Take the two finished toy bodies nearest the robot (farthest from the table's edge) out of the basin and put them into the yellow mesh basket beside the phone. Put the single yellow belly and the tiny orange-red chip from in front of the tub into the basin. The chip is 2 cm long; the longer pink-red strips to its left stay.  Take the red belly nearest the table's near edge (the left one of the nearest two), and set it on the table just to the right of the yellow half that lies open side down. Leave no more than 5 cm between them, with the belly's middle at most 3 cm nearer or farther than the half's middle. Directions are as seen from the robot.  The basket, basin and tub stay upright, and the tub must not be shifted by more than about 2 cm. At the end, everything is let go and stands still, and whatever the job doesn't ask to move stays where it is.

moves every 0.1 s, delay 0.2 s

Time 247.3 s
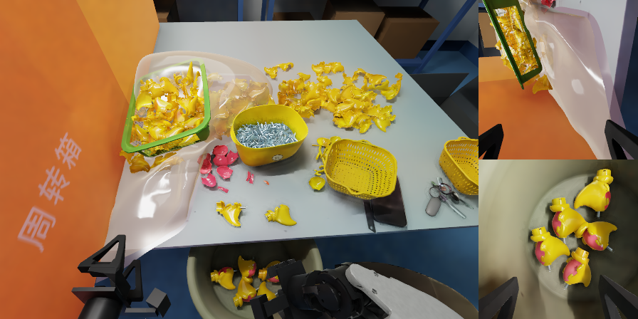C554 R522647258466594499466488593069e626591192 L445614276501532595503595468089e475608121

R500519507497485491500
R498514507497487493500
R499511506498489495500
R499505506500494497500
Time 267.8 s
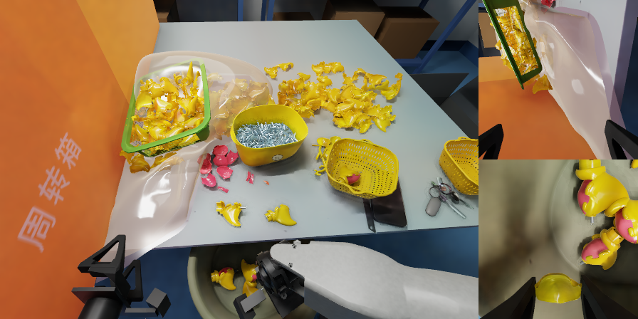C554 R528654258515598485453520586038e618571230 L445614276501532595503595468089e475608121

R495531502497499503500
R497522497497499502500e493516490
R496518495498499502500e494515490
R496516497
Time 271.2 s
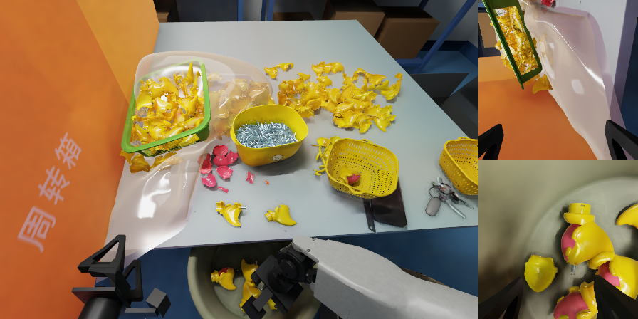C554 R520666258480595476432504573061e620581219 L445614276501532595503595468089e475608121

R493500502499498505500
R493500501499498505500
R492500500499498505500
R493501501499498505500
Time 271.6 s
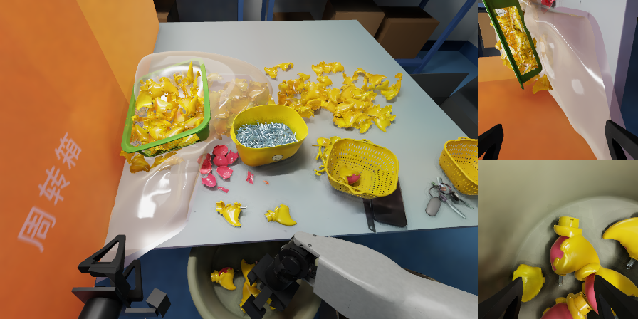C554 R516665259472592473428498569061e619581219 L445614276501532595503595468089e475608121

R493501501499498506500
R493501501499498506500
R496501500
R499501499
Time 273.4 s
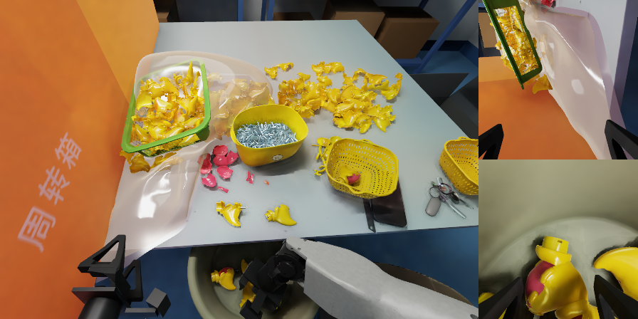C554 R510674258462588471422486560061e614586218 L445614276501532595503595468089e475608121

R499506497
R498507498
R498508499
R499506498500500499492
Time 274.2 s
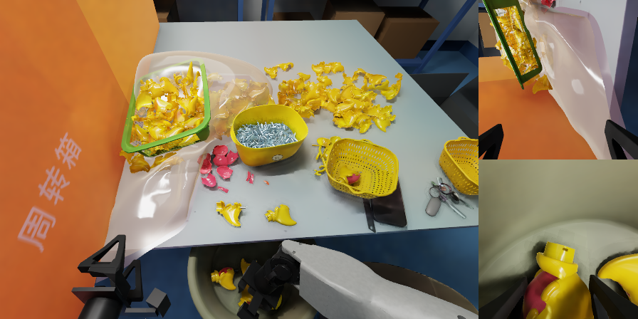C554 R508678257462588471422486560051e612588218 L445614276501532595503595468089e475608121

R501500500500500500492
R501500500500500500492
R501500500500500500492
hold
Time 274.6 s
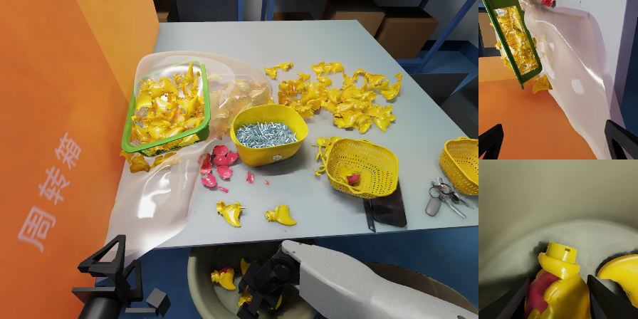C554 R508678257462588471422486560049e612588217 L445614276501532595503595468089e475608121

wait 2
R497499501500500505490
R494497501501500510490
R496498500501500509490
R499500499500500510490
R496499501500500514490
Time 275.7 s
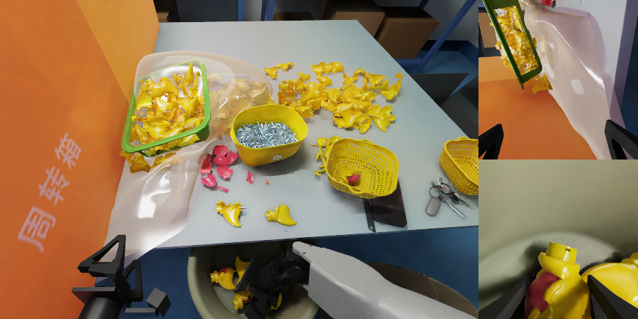C554 R504677258440574472428464559049e614589214 L445614276501532595503595468089e475608121

hold
hold
hold
L502501502499500499500e498501502
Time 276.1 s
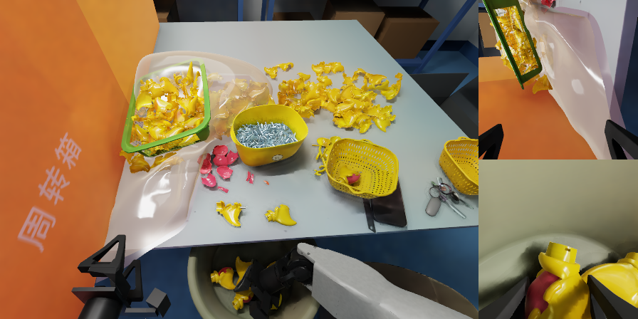C554 R504677258435570471431460560049e614590212 L445614276501532595503595468089e475608121

L507503506496499496500e493504506
L515505511493498491500e486507512
L525506515489499487500e479511518
L533509514485500484500e473513524
L542511510481502482500e468513527
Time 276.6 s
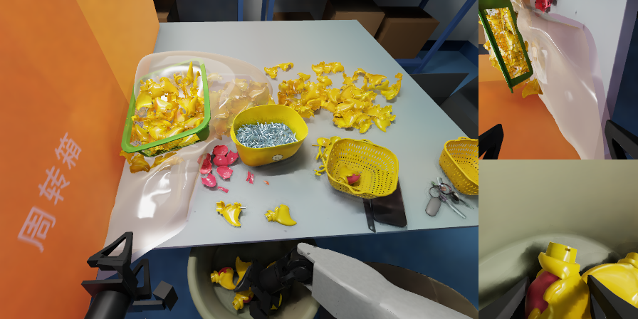C554 R504677258435570471430460560049e614590212 L449617278502540592512591460089e472610123

L552514503478504481500e466512530
L556514494475506481500e465511531
L556512484474508483500e466508530
L552508478475510485500e468506528
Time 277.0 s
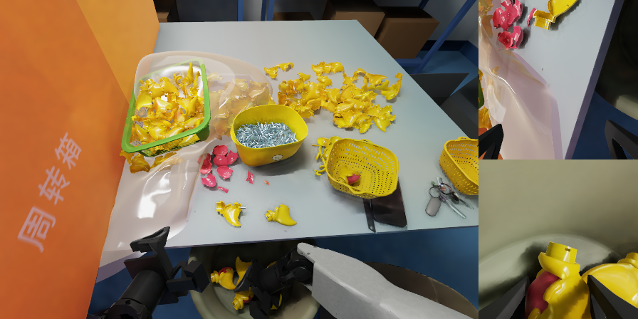C554 R504677258435570471430460559049e614590212 L469624280519563575534568435089e461614133

L544504475478509488500e473504524
L532502479483507491500e479502519
L518500487490505495500e487501512
L505500496496502498500e494501506
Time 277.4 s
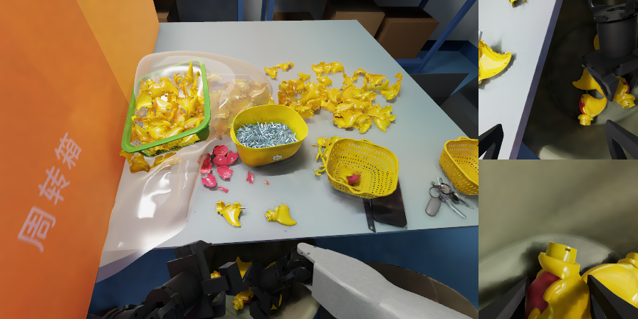C554 R504677258435570471430460559049e614590212 L490627270543577547535533412089e450617142

hold
hold
hold
hold
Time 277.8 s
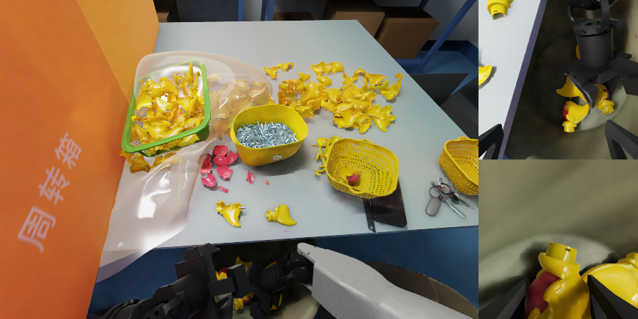C554 R504677258435570471430460559049e614590212 L493627268547579540533527410089e448617145

L501510501498500501460
L504520501495500501460
L505527501494500500460
L506527502494500500460
L506527502493500500460
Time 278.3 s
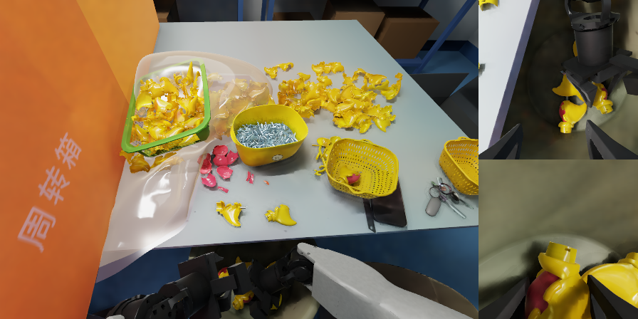C554 R504677258435570471430460559049e614590212 L494633268546581537533523409047e448617146

L507526503493500500476
L507525502494499500500
L507525501495498501500
L508523500497496503500
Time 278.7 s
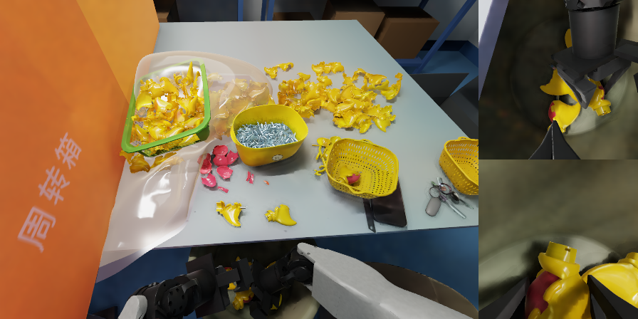C554 R504677258435570471430460559049e614590212 L495644269545584530534515407000e449618148

L508521500499494504500
L507519499500492505500
L507520497500492505500
L508521497498495503500
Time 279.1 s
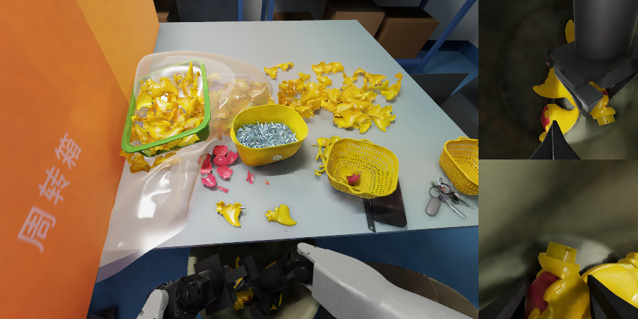C554 R504677258435570471430460559049e614590212 L497652270540587530539514409000e453618148

L508519499497499500500
L505514505496505495500
L504510509495509492500
L500503510497506494500
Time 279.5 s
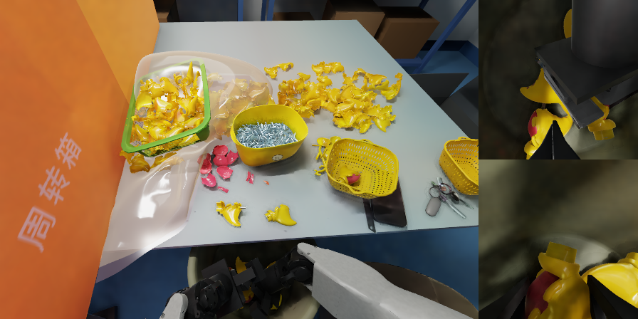C554 R504677258435570471430460559049e614590212 L501660268537588529543511410000e457618147

L498502511499505496500
L503503507498507494500
L503507505496507494500
L500505504498504497500
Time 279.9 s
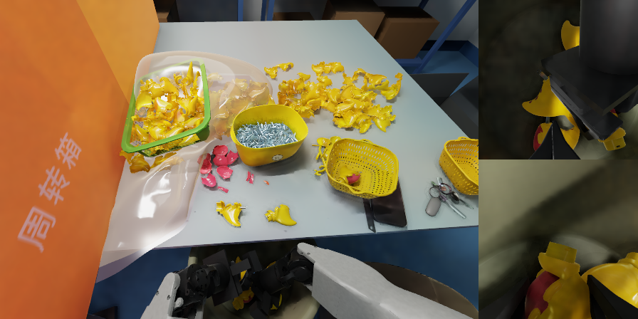C554 R504677258435570471430460559049e614590212 L502662272547585521535504406000e456618154

L498502507499504497500e491500513
L501502505498505495500e491500515
L499505507497506495500
L500504506498505496500
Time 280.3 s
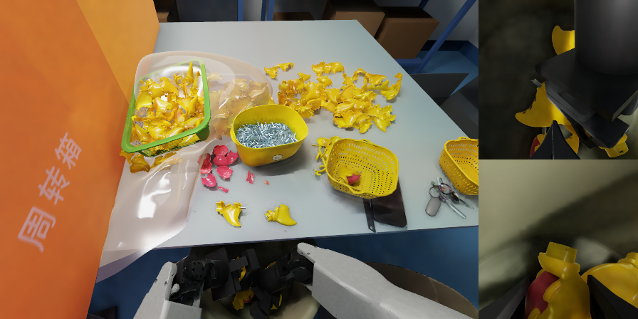C554 R504677258435570471430460559049e614590212 L503664273554583514528498404000e454618158

L500501504499503498500
L499499502
hold
hold
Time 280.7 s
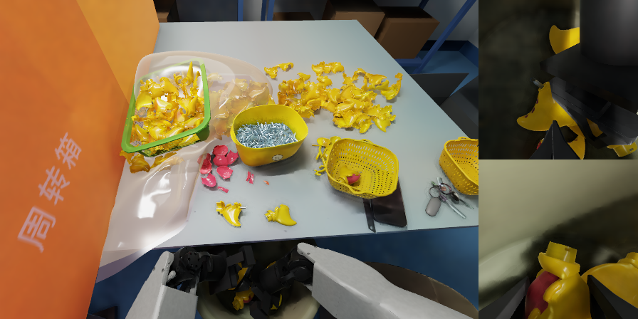C554 R504677258435570471430460559049e614590212 L502666274558581509522494403000e452618163

hold
L503503502
L504508504
L504510504
L504509504
L504507503
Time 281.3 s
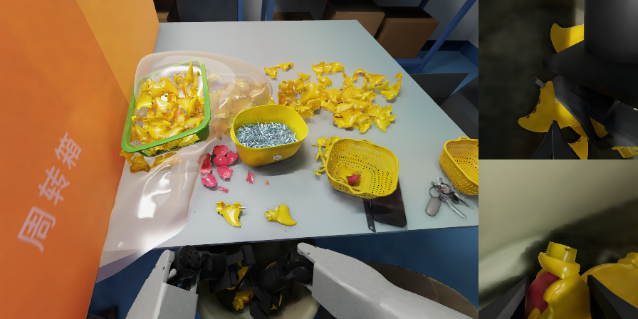C554 R504677258435570471430460559049e614590212 L502668275558581508522494403000e452618164

L504506503
L503505503
L503505502
L502505502
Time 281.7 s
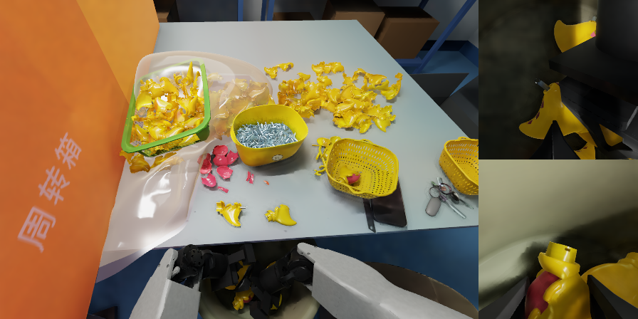C554 R504677258435570471430460559049e614590212 L503671276558581508522494403000e454618165

L502505501
L502506500
L501507499
L501506499e496500500
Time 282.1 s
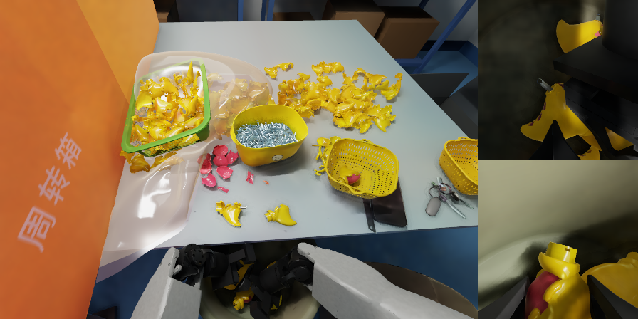C554 R504677258435570471430460559049e614590212 L504672277558581508522494403000e454618166

L501505500e496500500
L501503499
L500504498
L500503499
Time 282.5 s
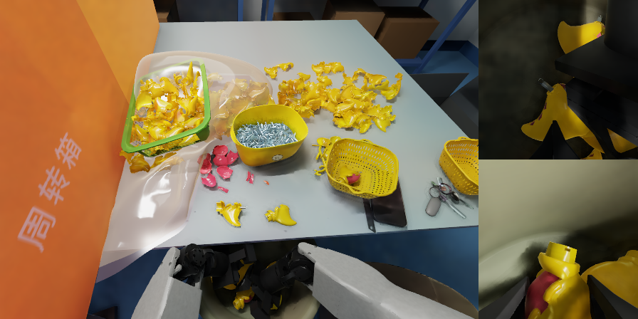C554 R504677258435570471430460560049e615589212 L504672278559580509522495403000e453618166

L500503499
L500503499
L500503499
L500502499
L500502499
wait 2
R500498499 L500503500
R500497499499501501490 L500504500500500502500
R501496499498501502490 L499505500499501503500
R501494498498501503490 L499506500499501504500
R501493498498501503490 L498507501499501504500
R500493497498500503490 L496508501500500504500
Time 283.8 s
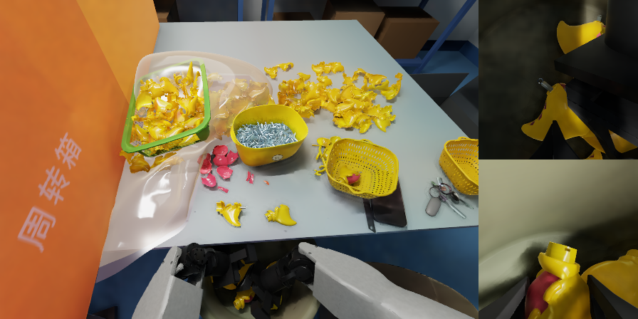C554 R505677258435570471431460560049e615589212 L505672278558581508520495402000e453618167

R499492497498500503490 L495509501500500504500
R498492498498500503490 L494509501500500504500
R496492498498500503490 L494508501500500503500
R495493498499500503490 L494507501
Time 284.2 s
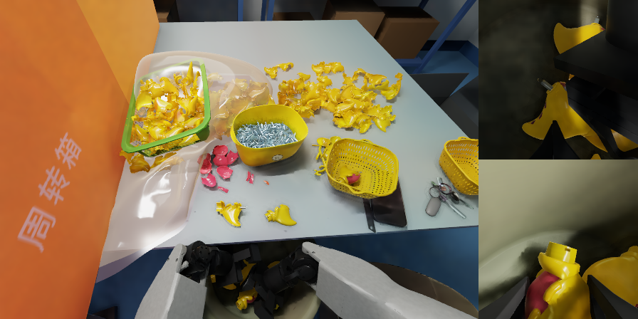C554 R506676258434569470431461562049e616589212 L506673278557582506519494402000e453618168

R495493498500499503490 L493507501
R495493499500499503490 L493507501
R495493499500500503490 L493507501
R495494499 L493506501
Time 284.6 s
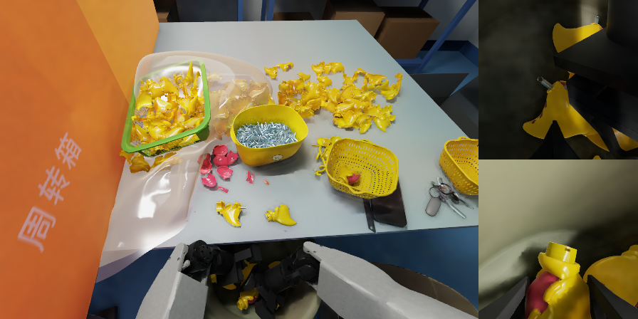C554 R507676258434569470432462562049e616589211 L506673278557582505518494402000e453618169

R495494499 L493506501
R494495499 L493506501
R495496499 L493506501
R495496499 L493505501
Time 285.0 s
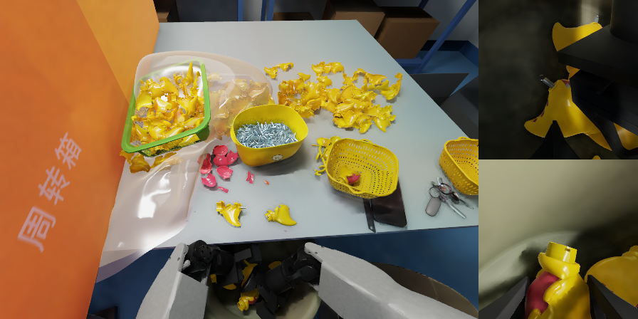C554 R507676257433568470432461563049e617589211 L506673277557582505518493402000e453618169

R495497499 L494505501
R496497499 L494506501
R497498499 L494505502
R497498499 L494505502
R497498499 L494505501
R497498499 L494505501
R498498499 L494505502
R498498500 L494505502
R498499500 L495505502
R498499500 L495505502
L495505502
L495505502
R498500500500499499490 L493505502503499503500
R497501501 L492506503504500504500
R496502501501499498490 L490506503505500505500
R497503502501499497490 L492506502505501504500
R500505502501499497490 L494507501504501503500
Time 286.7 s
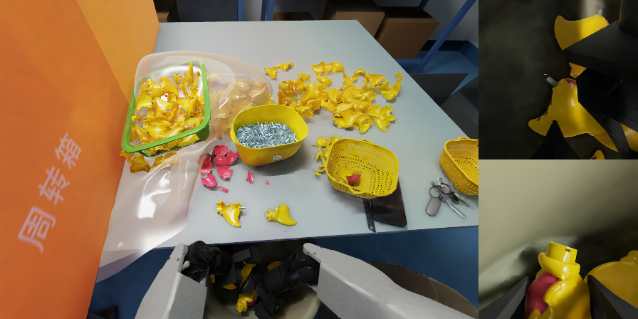C554 R506676257433568469432461562049e616589211 L505674278554584506518496402000e452618169

R503507501501499497490 L496507500503500502500
R505509501 L496508499502500502500
R506510501501499497490 L497509498502500503500
R506509501501500497490 L496511497
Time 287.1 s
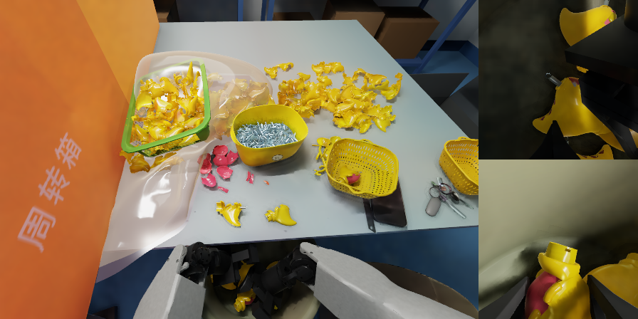C554 R505676257434569469431462561049e615589212 L503674279553585509518500402000e451618168

R506508502501500497490 L496512497
R506508502 L496514497
R506508501 L496516495
R506508501 L496515495
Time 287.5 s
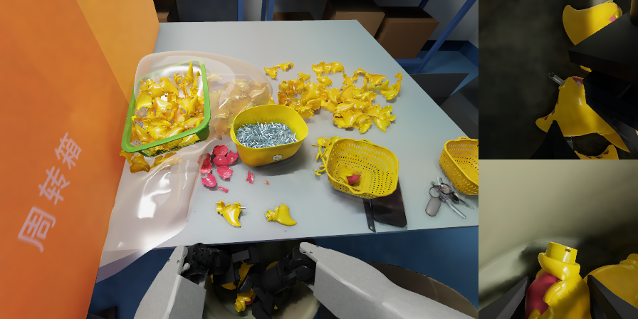C554 R505676257435569469430461561049e615589212 L503675280552585511517502402000e451618168

R506508501 L496514495
R506507501 L496513494
R506507501 L496513494
R505506501 L496513494
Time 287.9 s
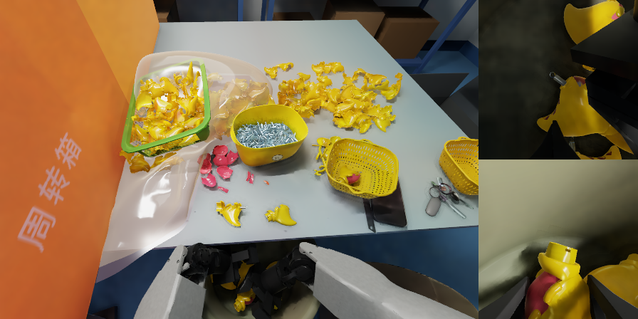C554 R505676257435569469430461560049e615589212 L503675280552585511517503402000e451618168

R505506501 L496513494
R505505501 L497512494
R505505501 L497512493
R504505501 L497512493
R505505501 L496512493
R505505501 L496512493
R505505501 L497512493
R505505501 L497512493
R505505501 L497512493
R505505501 L496512493
R504505499 L496512493
R503505496 L497512493
R503505495 L497512493
R502504494 L497512493
R502503493 L496512493
R502503491 L497512493
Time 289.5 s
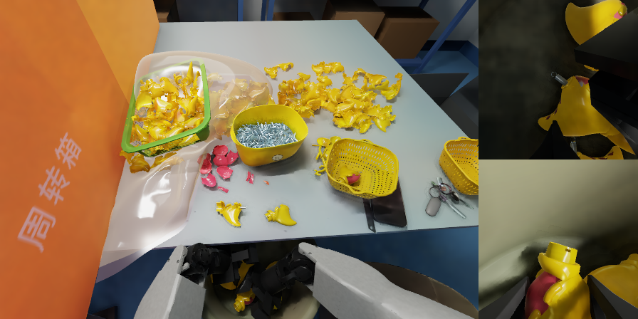C554 R505676257435570470430461560049e615589212 L503676280552585512517503402000e451618168

R502502492 L497512493
R503503492 L497512493
R502503492 L496512493
R503503492 L496512493
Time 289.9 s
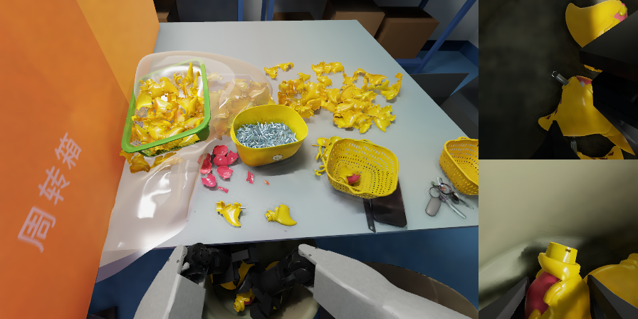C554 R504676257435571471430461560049e615589212 L503675280552585512517503402000e451618168

R503503492 L497512493
R502503492 L497512493
R503503493 L496512493
R503503493 L496513493
R503503492 L497512493
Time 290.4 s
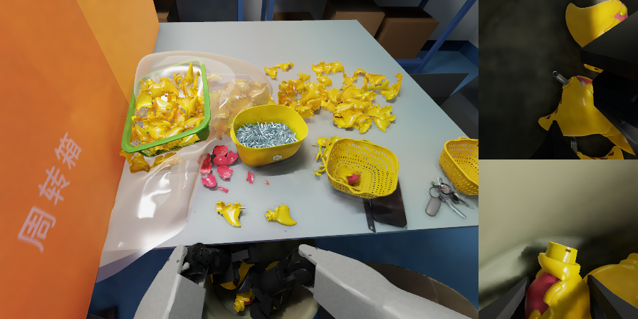C554 R504676257435571471431461561049e615589212 L503675280552585512517503402000e451618168

R502502493 L497512493
R502503493 L497512493
R502502493 L496512493
R502502493 L496512493
R502503493 L497512493
R502502493 L497513493
R502502493 L497512492
R502502491498499500490 L496512493
R501502490497499500490 L496513493
R500502488496499500490 L497512492
R500502487495499500490 L496512493
R499502486495498500490 L496512493
R499503486495498500490 L497512493
R499503487496498500490 L497511493
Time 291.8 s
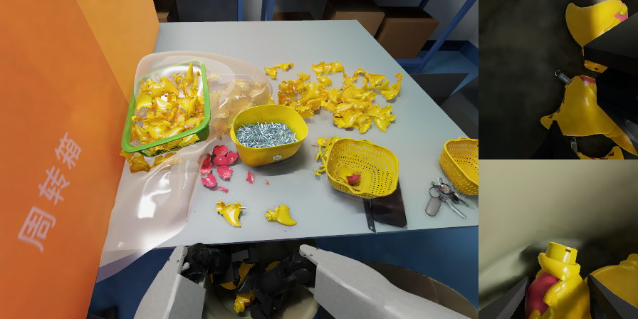C554 R504676256434570471432462562049e616589211 L503676280552585512517503402000e451618168

R499503488497498500490 L497511493
R499504488498498500490 L497510493
R499504489498498500490 L497510493
R499503489498498500490 L497510493
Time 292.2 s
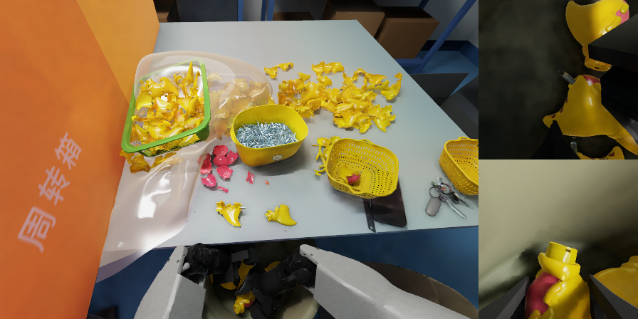C554 R504676255434569469432463563049e616589211 L503676280552585512518503402000e451618168

R500503490498498500490 L498510493
R500503490 L498509493
R500503491 L497509493
R500503491 L497509493
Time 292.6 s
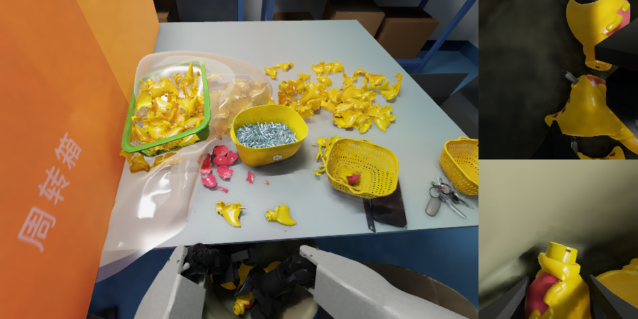C554 R504676255434568469432463563049e616590211 L502676280552585512518503402000e451618168

R500503492 L498509493
R501503494 L498508493
R501503497 L499507493
R502503499 L500505493
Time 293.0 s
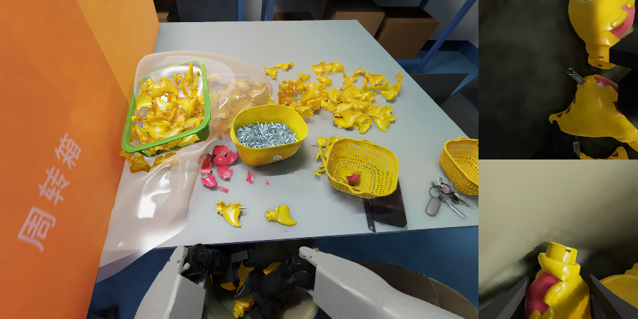C554 R504676253434567467431463563049e615590211 L502677280551585512518503402000e451618168

R505502506 L500502494
R507502509 L500501496
R507502508 L500501497
R505500507 L499501497
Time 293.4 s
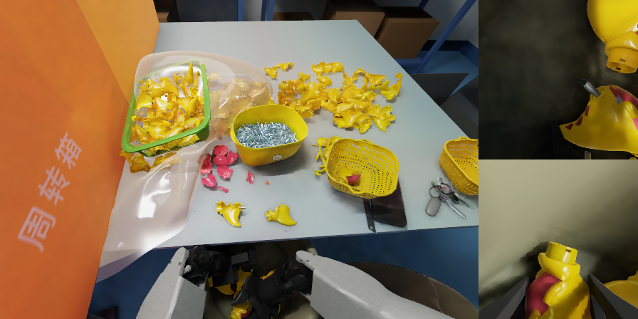C554 R502676250434566464430464562049e615591210 L502679279550586512518503402000e451618168

R504500506 L499501497
R503500504 L499501498
R503501503
R503501502
R502501503
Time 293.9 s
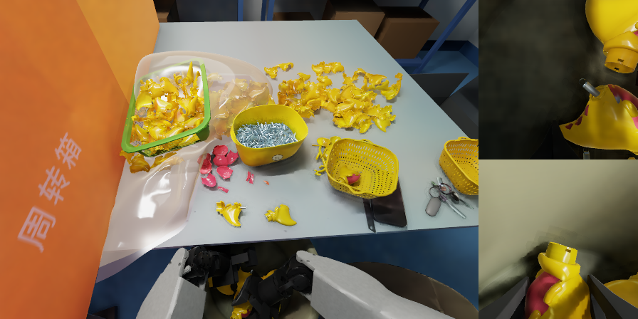C554 R502676250434566464430464562049e615590210 L502679279550586512518503402000e451618167

R502501503
R501501502 L499491501503500505500
R501501502 L498482502507499510500
R501501502 L499469500510499506500
L499458501513499500500
R499499497 L497464506512499499500
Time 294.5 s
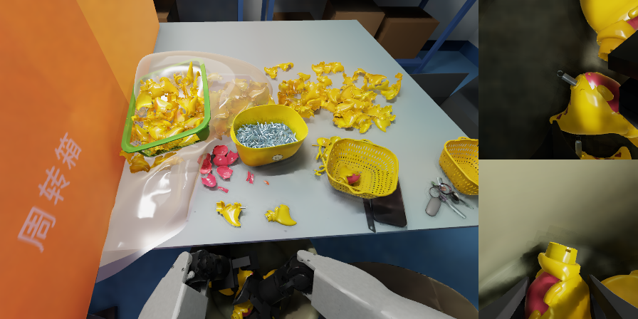C554 R503677251435567465430465563049e615590210 L501677276543589513517506402000e450618165

R498499497 L492464505512498499500
R498499498 L493461502513498498500
R499499498 L495459501513499497500
R499500498 L495461499512499498540
